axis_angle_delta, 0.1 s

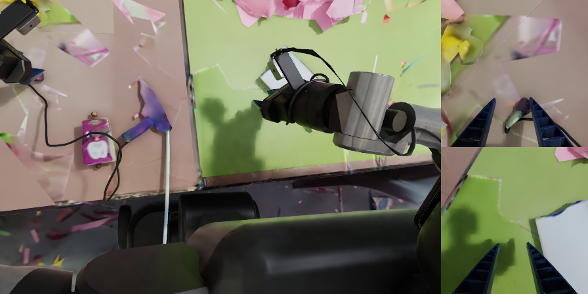R 314 -67 62, 34 23 -91, 56 -83 0, 40. L 379 452 31, 28 -24 -93, -64 -76 0, 51. Camera 135 204 721, 9 -23 -97, -3 -97 23

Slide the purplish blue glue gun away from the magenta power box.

left position: -0.1 0.1 1.5; rotation: -0.45 0.40 0.80 0.1; gripper: 5.2
